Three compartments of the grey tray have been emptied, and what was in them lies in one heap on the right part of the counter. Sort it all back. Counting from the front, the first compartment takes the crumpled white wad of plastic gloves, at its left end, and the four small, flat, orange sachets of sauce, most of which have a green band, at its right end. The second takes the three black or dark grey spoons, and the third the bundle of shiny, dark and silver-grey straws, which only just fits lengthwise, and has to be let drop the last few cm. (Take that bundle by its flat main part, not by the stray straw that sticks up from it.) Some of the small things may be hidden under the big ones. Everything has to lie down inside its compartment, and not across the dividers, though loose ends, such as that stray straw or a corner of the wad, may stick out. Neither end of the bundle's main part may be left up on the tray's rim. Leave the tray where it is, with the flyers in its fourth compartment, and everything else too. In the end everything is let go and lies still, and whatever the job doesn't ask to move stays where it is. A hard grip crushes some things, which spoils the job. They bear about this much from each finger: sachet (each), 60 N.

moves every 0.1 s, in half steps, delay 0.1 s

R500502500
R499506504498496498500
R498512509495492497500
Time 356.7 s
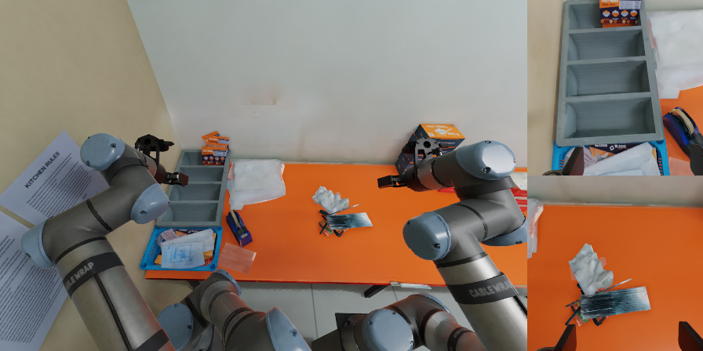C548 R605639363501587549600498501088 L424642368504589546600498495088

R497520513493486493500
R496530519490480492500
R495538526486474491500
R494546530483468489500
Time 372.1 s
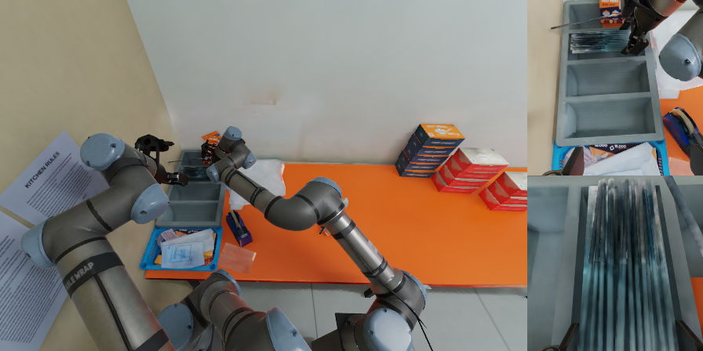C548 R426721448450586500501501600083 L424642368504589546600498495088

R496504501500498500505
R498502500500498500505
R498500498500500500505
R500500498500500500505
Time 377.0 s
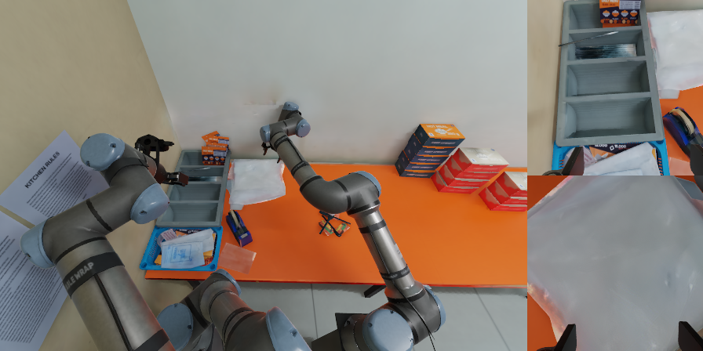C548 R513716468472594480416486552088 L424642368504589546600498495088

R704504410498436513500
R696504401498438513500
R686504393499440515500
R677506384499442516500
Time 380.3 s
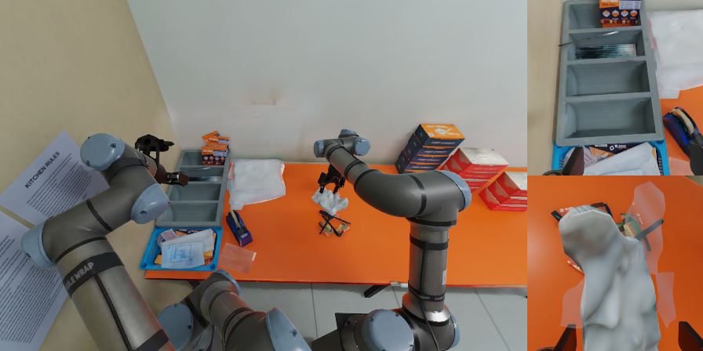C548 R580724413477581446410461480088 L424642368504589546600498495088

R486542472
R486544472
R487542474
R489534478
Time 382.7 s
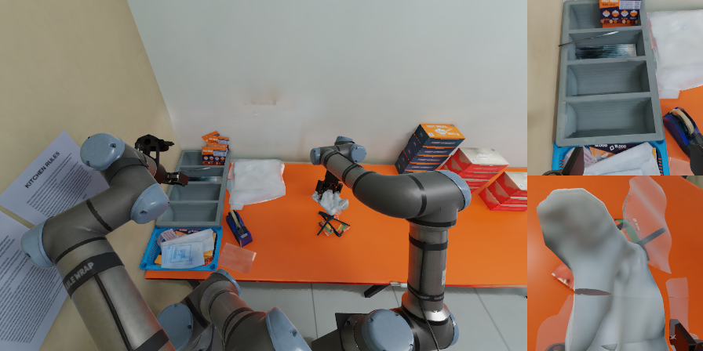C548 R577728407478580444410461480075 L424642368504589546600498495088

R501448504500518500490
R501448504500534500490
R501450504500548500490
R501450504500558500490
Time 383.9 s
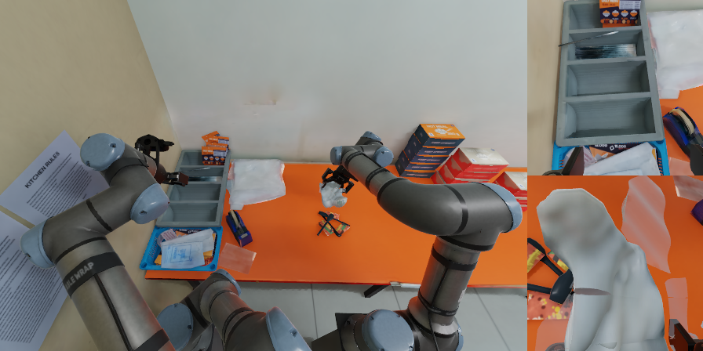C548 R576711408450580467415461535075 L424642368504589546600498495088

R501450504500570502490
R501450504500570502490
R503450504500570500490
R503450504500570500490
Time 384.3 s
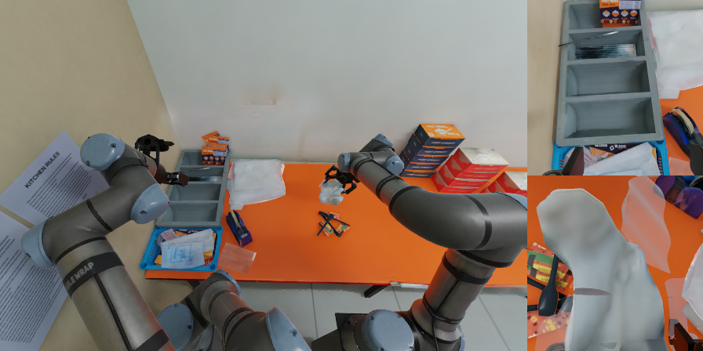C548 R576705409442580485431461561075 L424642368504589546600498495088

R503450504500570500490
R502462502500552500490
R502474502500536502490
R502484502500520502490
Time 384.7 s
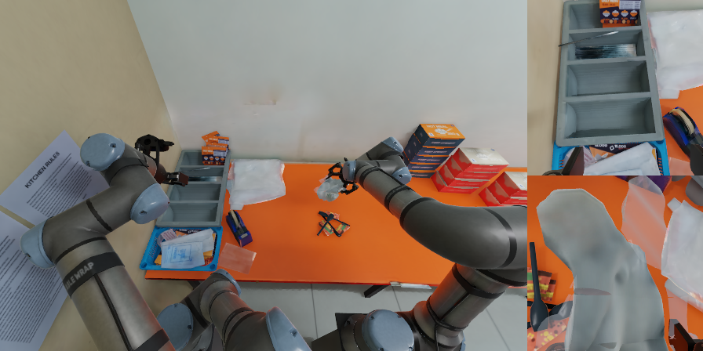C548 R576700409440580499447461575075 L424642368504589546600498495088

R502492502500510502490
R502496502
R502498502
hold
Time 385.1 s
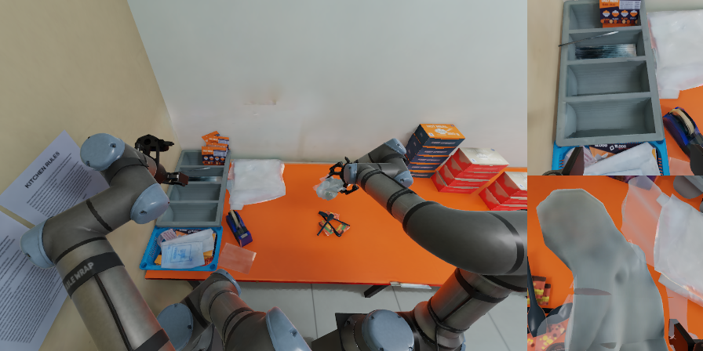C548 R576699409440580503452461579075 L424642368504589546600498495088

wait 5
R496500501
R485500507498502498490
R469502517495504497490
R444504528491506494490
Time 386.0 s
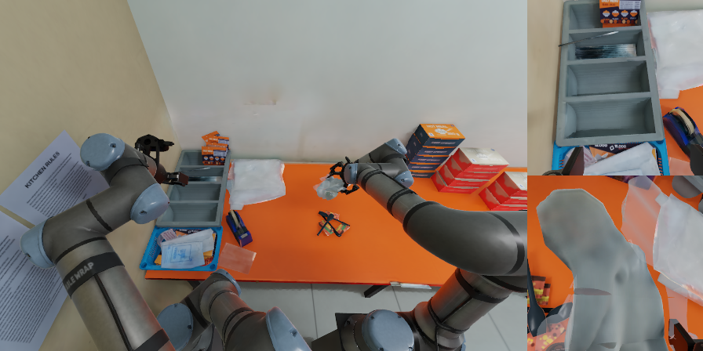C548 R575698409440580503453461579074 L424642368504589546600498495088

R418508539488508492490
R392510549486510491490
R364512556483514489490
R339512561481516488490
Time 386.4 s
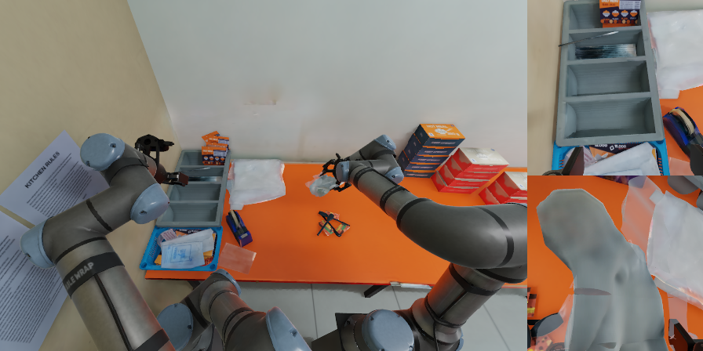C548 R567699413442581501454466582074 L424642368504589546600498495088

R312514561481520486490
R288516560481522486490
R264516552481524486490
R241516542481528486490
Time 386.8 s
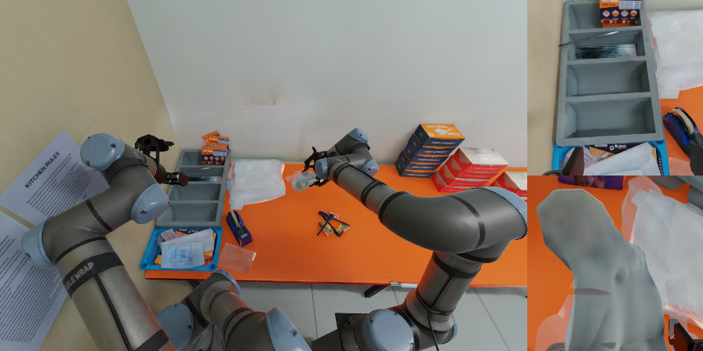C548 R543701422447585499460476588074 L424642368504589546600498495088

R296514529485522489490
R283514518488524490490
R267514507488526490490
R235516493488528490490
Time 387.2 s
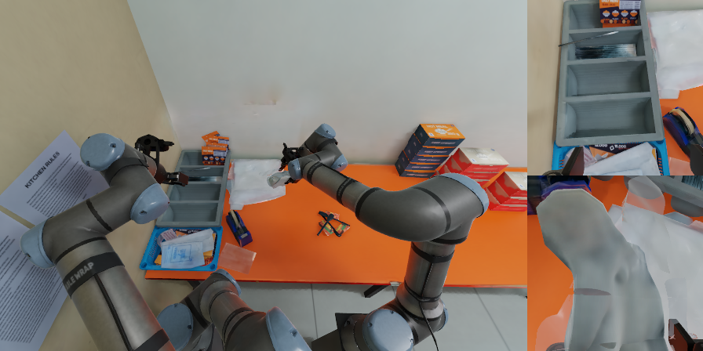C548 R519702425451587498467483593074 L424642368504589546600498495088

R284512491491524494490
R267512476491526494490
R255514460491526496490
R229514443489530498490
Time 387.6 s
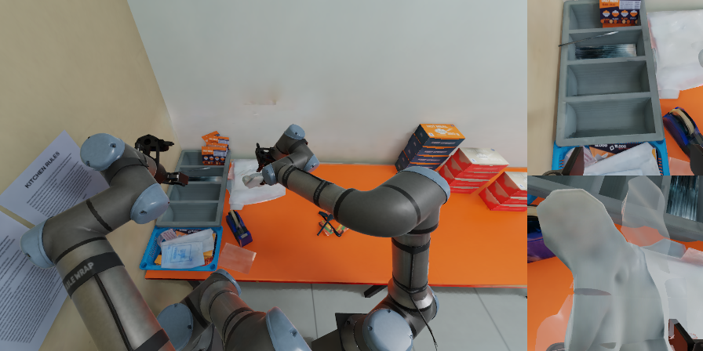C548 R487703424454589500478489597074 L424642368504589546600498495088

R284512450491524498490
R275512436492526500490
R272512422492526500490
R258512404490528502490
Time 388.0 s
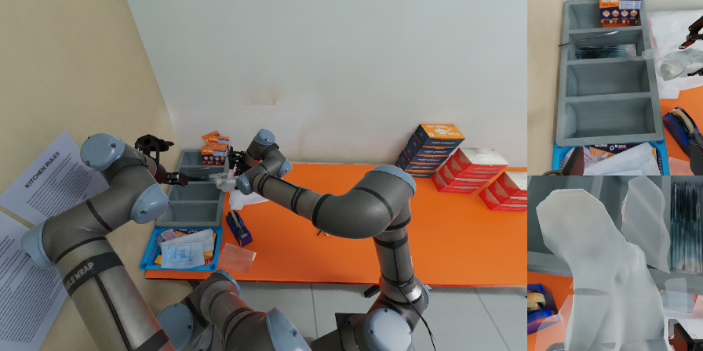C548 R462704418455589501488493599074 L424642368504589546600498495088

R310510420492522502490
R313510412493522504490
R320508406493522504490
R320508398493522506490
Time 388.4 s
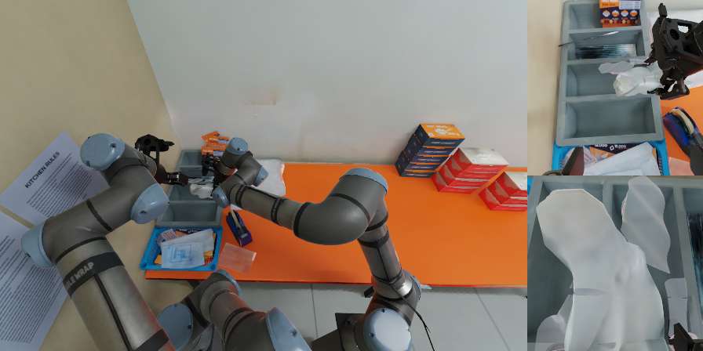C548 R437705408454589503498496600074 L424642368504589546600498495088

R328508396493520506490
R347508402493518506490
R377508417495514505490
R410506437496512503490
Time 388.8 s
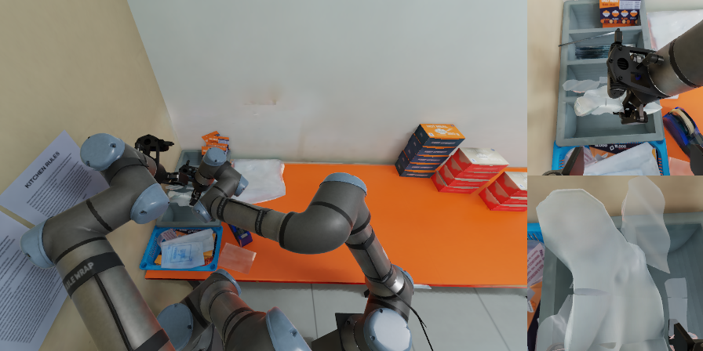C548 R417706396453588504506499600074 L424642368504589546600498495088

R443506459496508503490
R466504474
R481504486
R490504492
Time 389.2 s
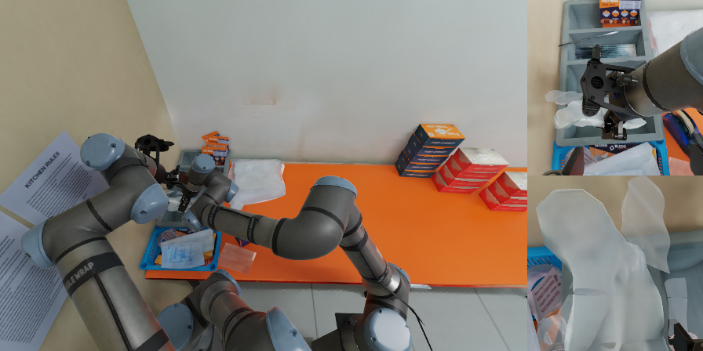C548 R408706390452587504510501599074 L424642368504589546600498495088

R493504495
R496502499
hold
hold
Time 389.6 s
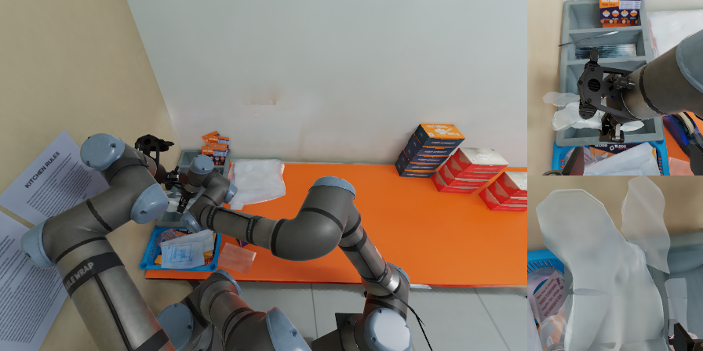C548 R408707390452587504511501599074 L424642368504589546600498495088

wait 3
R500512502505498497490
R498524502511498496490
R497536505515496495490
R496538503515496495490
R495542503517496494490
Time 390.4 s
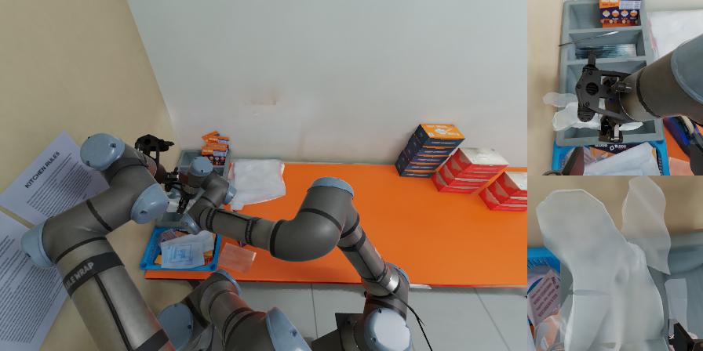C548 R407709390453588507510497599074 L424642368504589546600498495088

R495544503517496494490
R493548504519496494490
R495544503517496494490
R495546503519496494490
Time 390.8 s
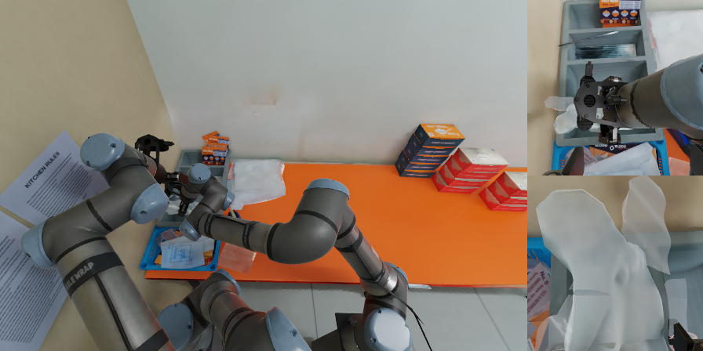C548 R406714391455588514508488599074 L424642368504589546600498495088

R495546503521496494490
R495548505523496493490
R495544503523496493490
R496536503517498494490
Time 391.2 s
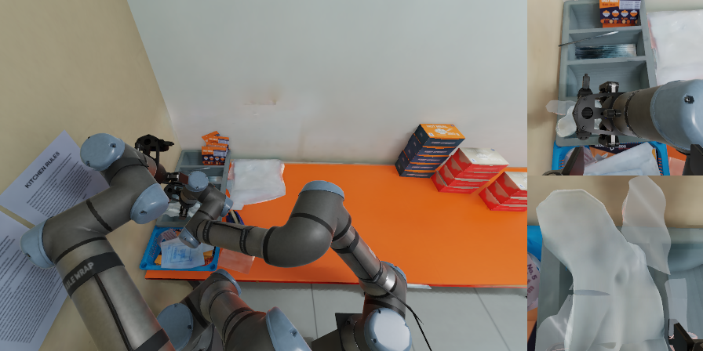C548 R405719392456588521506479598074 L424642368504589546600498495088

R498530500511498496490
R500522500506500499490
R502516500
R502512498502500500514
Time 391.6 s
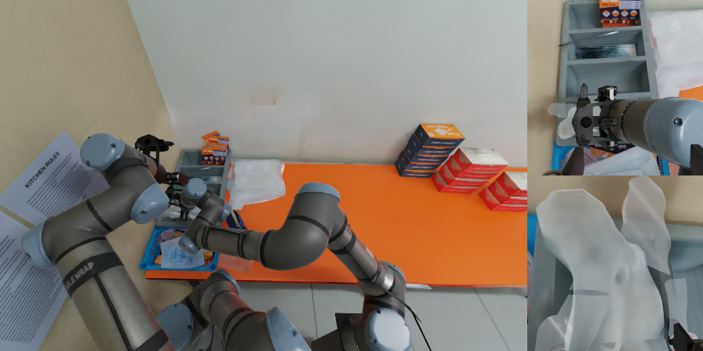C548 R405722392457587525505475597074 L424642368504589546600498495088

R502508498500500500514
R502506498500500500514
R502504498500500500514
R502502498500500500514
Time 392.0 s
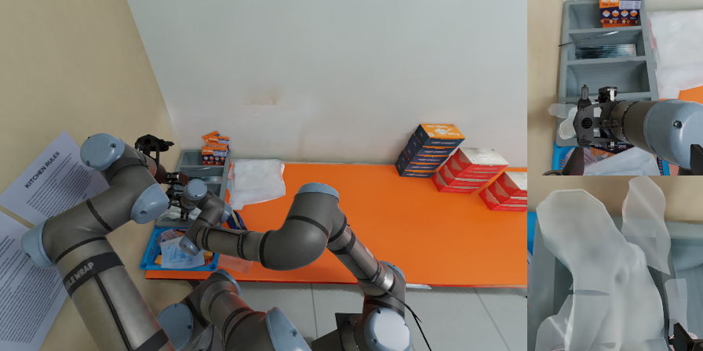C548 R405723392457587525505474597087 L424642368504589546600498495088

hold
hold
hold
R505488497494500501500
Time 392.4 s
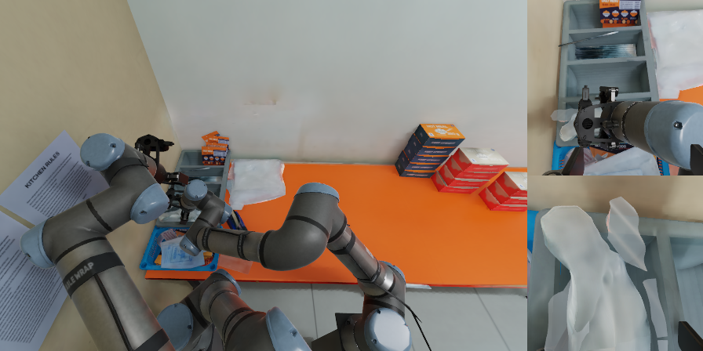C548 R405724392457587525505474597087 L424642368504589546600498495088

R509478496488500502500
R515466493483500506500
R520458496481502506500
R520452498479502508500
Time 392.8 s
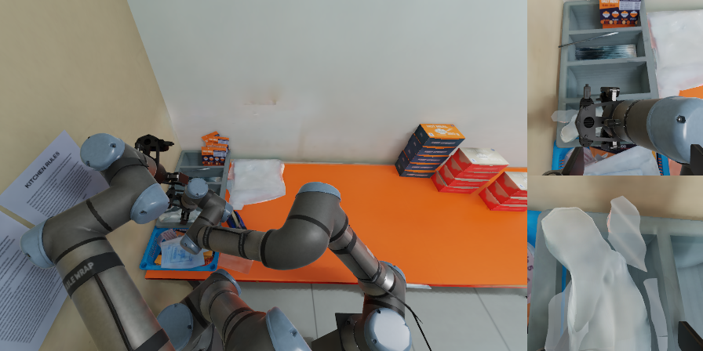C548 R407722390457588521505479598087 L424642368504589546600498495088

R522450498479502508500
R522450498477502509500
R522450496479502508500
R516460499483502508500
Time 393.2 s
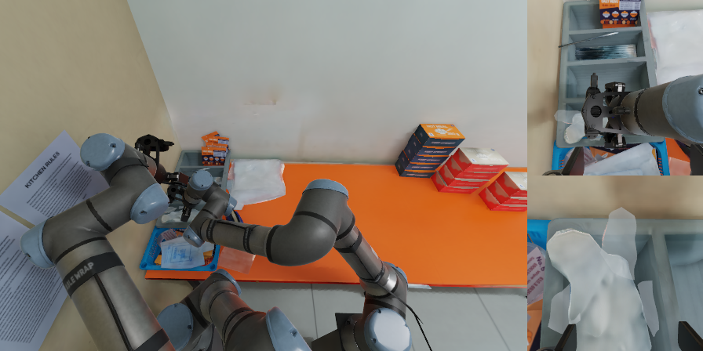C548 R409718390455588514506487599087 L424642368504589546600498495088

R510470500489500506500
R507480503495500503500
R503486504
R503488504
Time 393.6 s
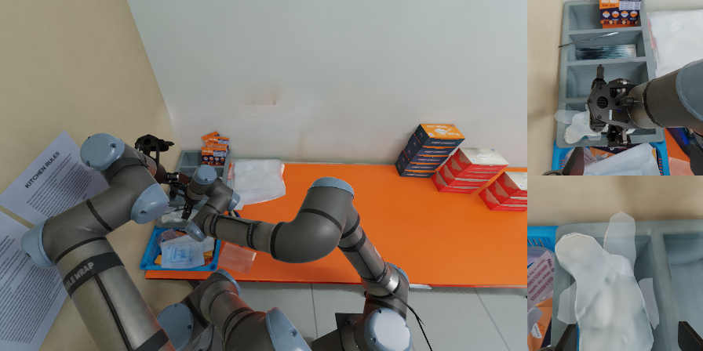C548 R410715389453588509507493600087 L424642368504589546600498495088

R501490504
R501490504
R501492504
R500496502
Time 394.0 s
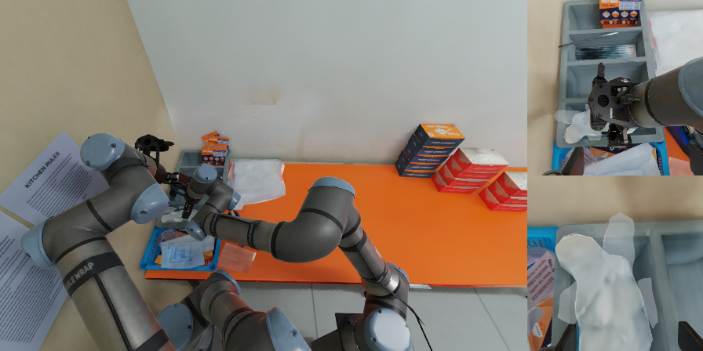C548 R411714389453588509507494600087 L424642368504589546600498495088

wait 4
R505502503
R525502511502498498500
R553502522505494495500
R591502535510488490500
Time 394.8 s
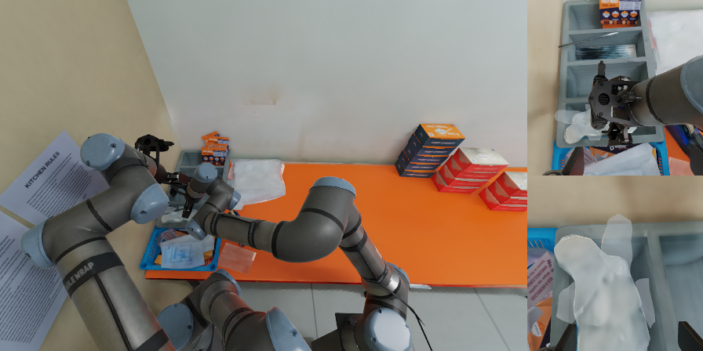C548 R411713390452588509506493600087 L424642368504589546600498495088

R630504547513482485500
R670506555516478478500
R708508558517472474500
R742510555519468472500
